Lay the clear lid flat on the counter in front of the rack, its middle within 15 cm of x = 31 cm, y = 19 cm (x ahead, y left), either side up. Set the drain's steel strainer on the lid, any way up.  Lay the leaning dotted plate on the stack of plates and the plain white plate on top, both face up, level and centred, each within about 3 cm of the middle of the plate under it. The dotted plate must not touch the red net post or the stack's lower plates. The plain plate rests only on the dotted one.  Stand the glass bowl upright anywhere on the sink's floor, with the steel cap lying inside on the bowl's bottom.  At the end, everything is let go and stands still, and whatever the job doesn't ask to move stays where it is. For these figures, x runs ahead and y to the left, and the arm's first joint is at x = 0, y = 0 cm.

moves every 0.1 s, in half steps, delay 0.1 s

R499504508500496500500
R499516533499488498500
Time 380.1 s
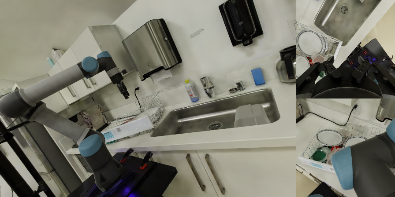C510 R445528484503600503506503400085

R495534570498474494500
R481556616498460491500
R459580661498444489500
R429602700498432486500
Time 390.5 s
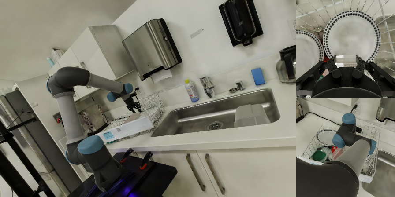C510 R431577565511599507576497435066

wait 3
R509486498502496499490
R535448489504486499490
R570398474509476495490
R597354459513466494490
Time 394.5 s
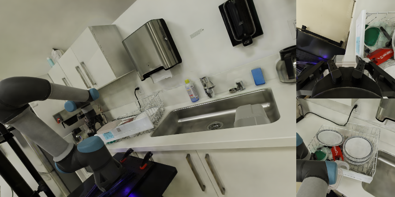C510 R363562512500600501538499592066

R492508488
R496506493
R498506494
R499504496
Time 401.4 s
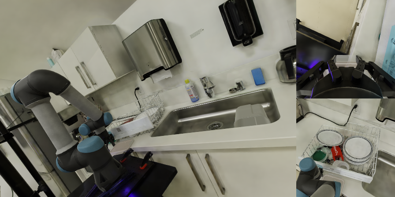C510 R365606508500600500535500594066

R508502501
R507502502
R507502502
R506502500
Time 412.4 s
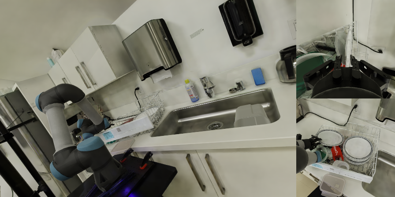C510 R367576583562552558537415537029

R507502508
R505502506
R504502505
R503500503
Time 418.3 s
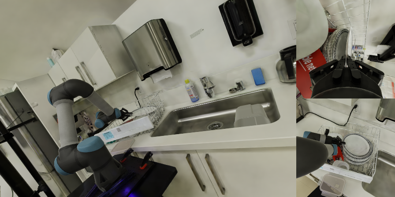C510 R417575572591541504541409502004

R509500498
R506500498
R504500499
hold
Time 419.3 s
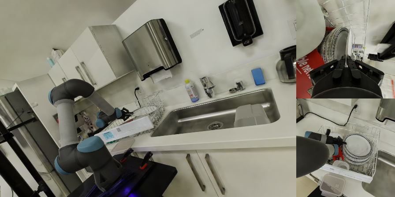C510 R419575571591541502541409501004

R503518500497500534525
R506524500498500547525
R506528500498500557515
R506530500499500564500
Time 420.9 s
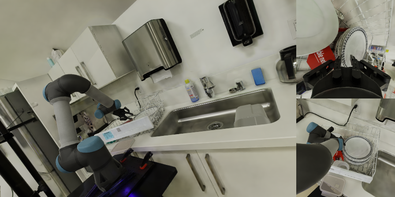C510 R414580571567574501574433502030

R477470501
R483478502
R487486500
R490490501
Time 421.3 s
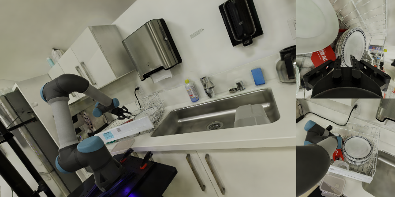C510 R412577571567574501574433502030

R491494502
R493494501
R493496501
R496496501
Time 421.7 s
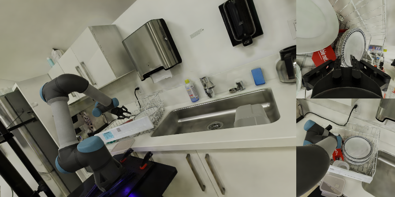C510 R411576571567574501574433502030

hold
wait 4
R497504497501502502500
R490510488505504512500
R475520477508508525500
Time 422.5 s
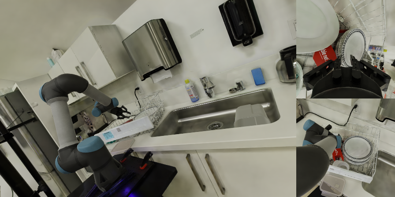C510 R410575571566575502575433502030

R458528463511514541500
R437534451516520555500
R417534440519524568500
R397530432522528578500
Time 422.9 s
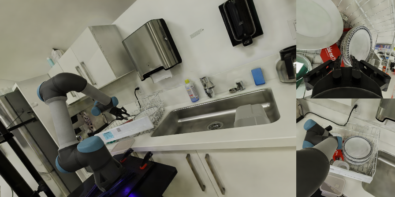C510 R405578568555583503583445495030

R382522430522530584500
R373512432520532585500
R373500438519532584500
R381490444517530575500
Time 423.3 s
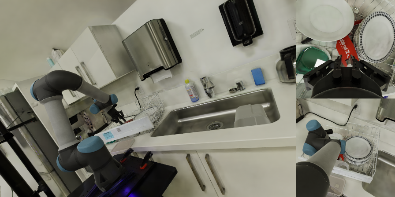C510 R392581560525597506595477481030

R397484454513526565500
R422486464509520548500
R449490475506514532500
R471496485503508519500
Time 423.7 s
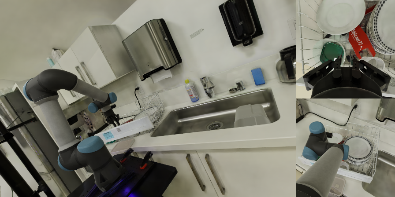C510 R379579555499599511595505470030

R487500490501504510500
R495502494
R499502496
R502504496
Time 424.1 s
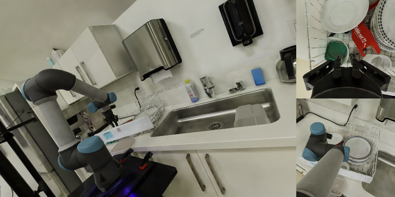C510 R376578553493599513594511468030

R502504496
R502504496
hold
hold
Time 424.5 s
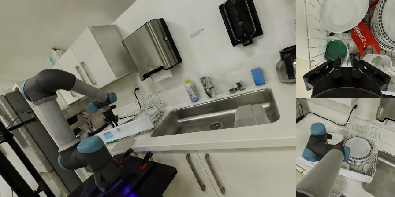C510 R376579553493599512594511468030

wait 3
R504522507
R510570512
R512594514
R512586511
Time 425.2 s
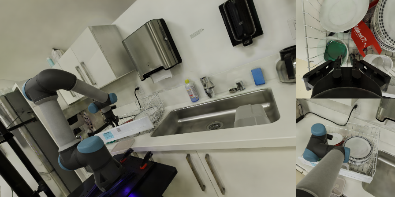C510 R377580553493599512594511468030

R508562506
R504538502
R503520500
R502512499
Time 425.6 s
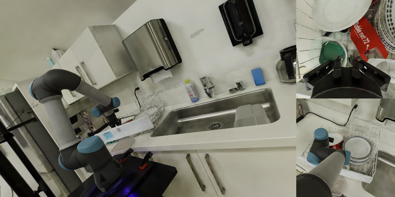C510 R378589554493599513594511468030

R500508500
R500506500
hold
hold
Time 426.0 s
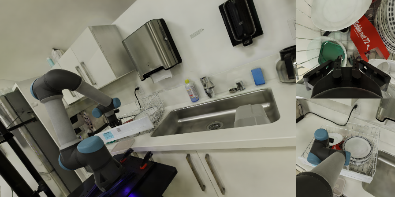C510 R378591554493599512594511468030

hold
hold
R500498500500500500470
R500498500500500500470
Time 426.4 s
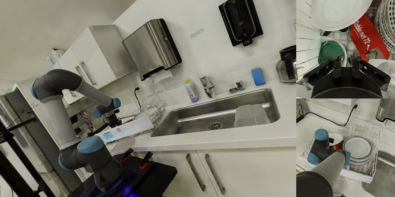C510 R378591554493599512594511468030

R500498500500500500470
hold
R500498500502500499483
R500496500502500499494
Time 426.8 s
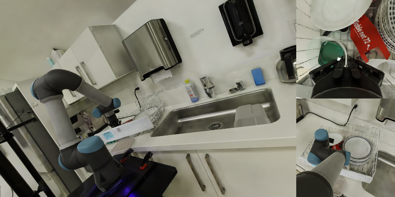C510 R378591554493599512594511468006

R500496500502500499494
R500498500502500499494
hold
hold
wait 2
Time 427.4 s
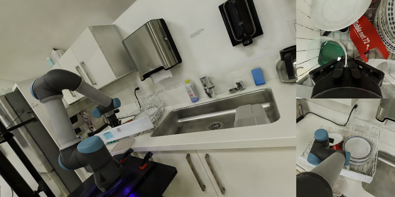C510 R378591554493599512594510468006

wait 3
R500490497500506503494
R502464490497520505494
R505432478494540508494
R507400465492560512494
R509378455490572513494
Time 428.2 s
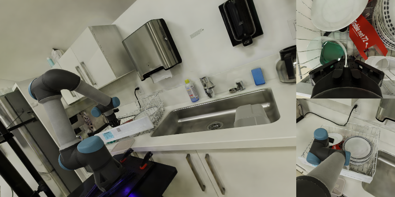C510 R378587553493599512591512461006

R508376448490574513494
R506394455491562511494
R505426466494544508494
R504454480497526505494
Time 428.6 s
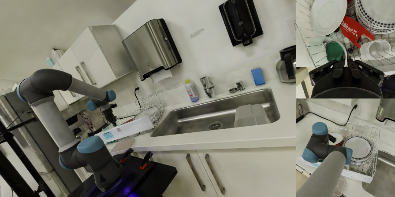C510 R378574547491599510576514437006

R505474490497514503494
R503486497498508501494
R504492502
R504494502
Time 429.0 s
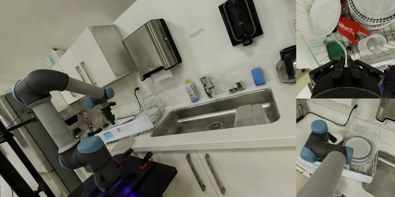C510 R378570545490599510571514431006

R504496502
R504498502
hold
hold
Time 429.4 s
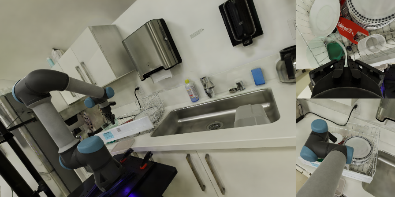C510 R379569545490599510570514430006

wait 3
R511498501
R543488500500504500494
R592474500500510500494
R652456493500516500494
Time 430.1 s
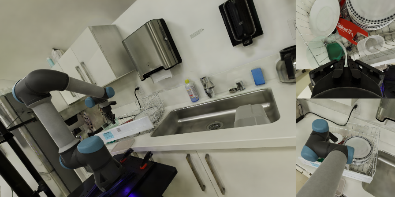C510 R381569546490599510569514429006

R710436478500524500494
R760418456500530500494
R715432458500524500494
R738422431500528500494
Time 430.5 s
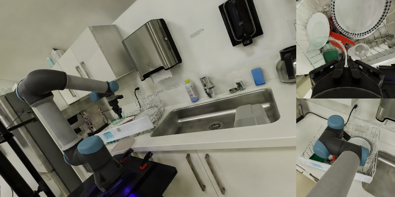C510 R403562544491599510563514424006

R753412399500530500494
R703428411500526500494
R721416380500528500494
R725408347500532500494
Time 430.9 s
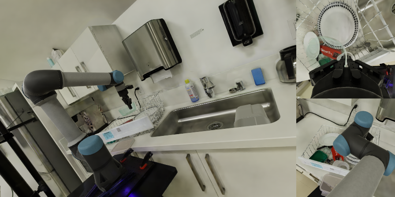C510 R432553535493599511554514417006

R676426373500526500494
R680418344501528502494
R668416327501528502494
R627432360501522502494
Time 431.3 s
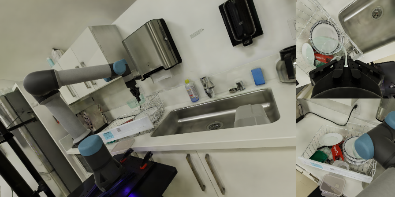C510 R456544518494599512544513411006

R620430348501524502494
R602434349500522500494
R586438358500522500494
R566450383500518500494
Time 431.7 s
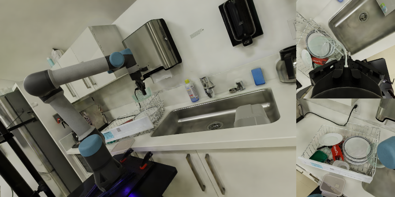C510 R470536502495599513536514408006

R542466420500512500494
R524480451500506500494
R510488475
R505494488
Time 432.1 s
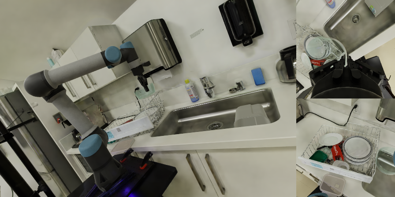C510 R477531489496599513529514405006

R500496494
hold
hold
hold
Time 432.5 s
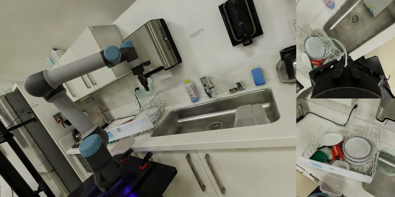C510 R478530488496599513529514405006

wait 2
R507508502
R528532505
R556568507
R589614511500502500494
R614664510
R631712509
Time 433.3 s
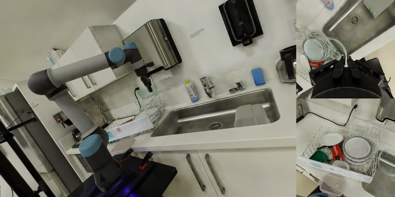C510 R482534488496599513529514405006

R605678505
R603708504501502502494
R597736499
R572694499
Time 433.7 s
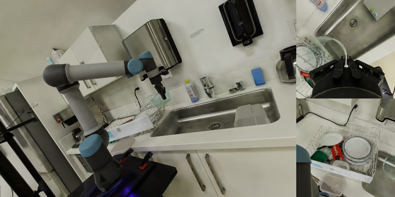C510 R497555489496599513528514405006

R567726495501504502494
R553746491
R538700492
R526718488
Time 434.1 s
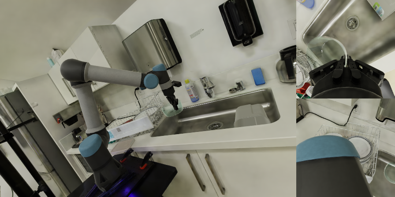C510 R507580489497599514528514405006

R511722485
R498730483
R487720482498502501494
R479690481
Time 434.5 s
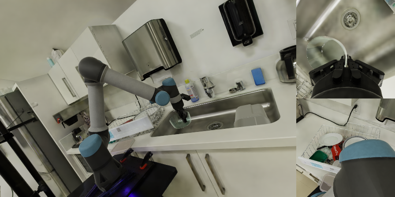C510 R510609487497599514527514405006

R477644485
R480596488
R485560492
R489534496
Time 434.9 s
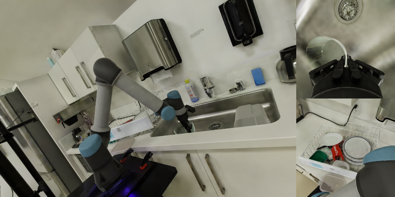C510 R509628486497599513526514404006

R492520497
R493514498
R493510498
R493508498
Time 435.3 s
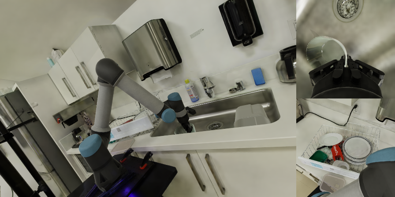C510 R508630485497599513526514404006

R494506500
R497502500
hold
hold
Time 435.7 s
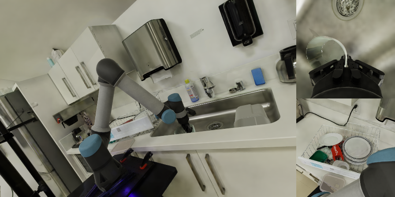C510 R508631485496599513526514404006

hold
R500498500500500500526
R500498500500500500526
R500498500500500500526
R501498502500500500526
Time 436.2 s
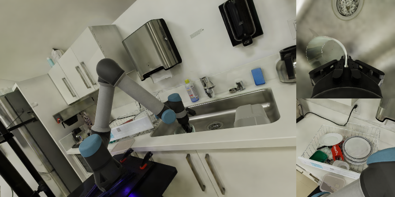C510 R508631485496599513526514404006

R501498502500500500516
hold
hold
hold
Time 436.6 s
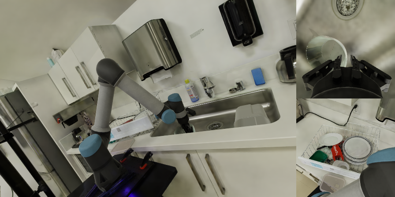C510 R508631485496599513526514404032

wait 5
R499488498
R500476497
R499472496
R499464493
R499462490
R500458487
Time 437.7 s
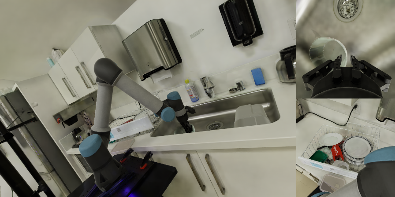C510 R508627485496599513526514404032

R501458486
R502460480
R503462473
R503472476
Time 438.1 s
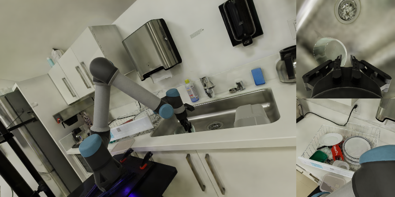C510 R508623484496599513526514404032

R502482480
R500492487
R498498491
R498500494
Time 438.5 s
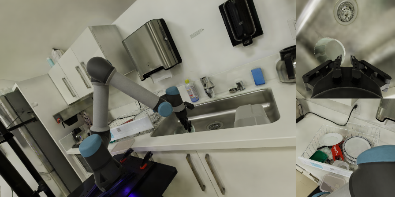C510 R509619482496599513526514404032

R497502497
hold
hold
hold
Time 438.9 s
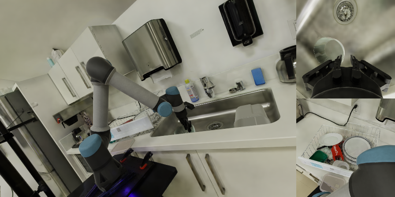C510 R509619481496599513526514404032

hold
R508504503499502498500
R528510508496508495500
R558520516491518489500
R593528528484528482500
R624538544479540473500
R647544558479548466500
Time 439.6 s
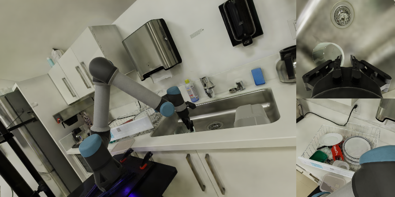C510 R514621482501600510520510402032

R659548572479556460500
R658550583482558455500
R649548588488558452500
R631542588492556454500
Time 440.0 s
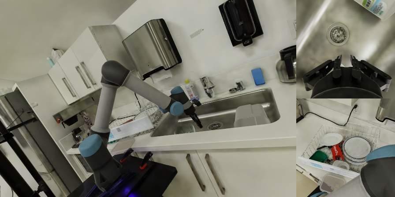C510 R533626489517599499499499400032

R609536581497548460500
R579528564500536469500
R549518545500524479500
R528512529502514487500
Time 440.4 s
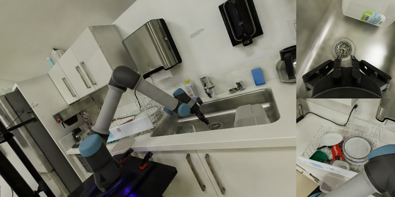C510 R546630498531595492480498402032

R514508517502506493500
R506506510
R504504507
R501504504
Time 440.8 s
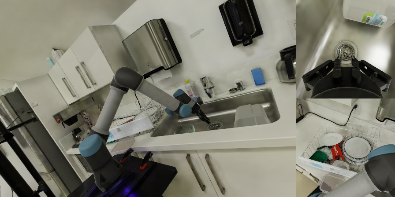C510 R549631501536593491474500403032

R500504506
R500502503
hold
hold
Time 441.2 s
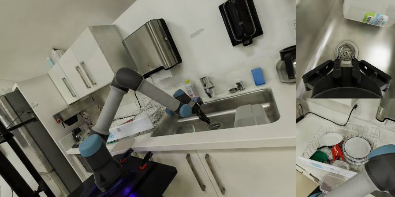C510 R549632501536593491474500403032

hold
R513530497
R538590489
R549620484
R544608484
R531578487
R518546490
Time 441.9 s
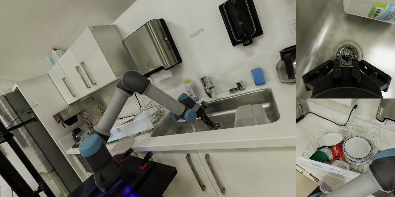C510 R553641501536593491475500403032

R509522492
R505510493
R503504495
R502498496
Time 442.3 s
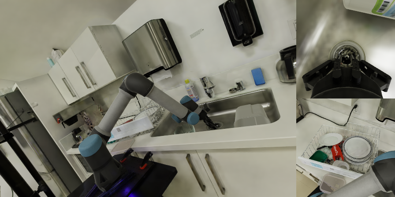C510 R555647500536593491474501403032

hold
hold
hold
hold
hold
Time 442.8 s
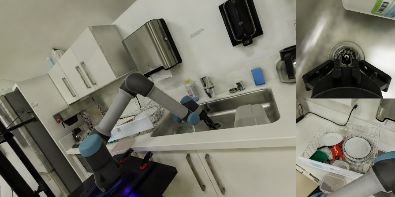C510 R555647499536593491474501403032

hold
hold
R501496502
R501496502
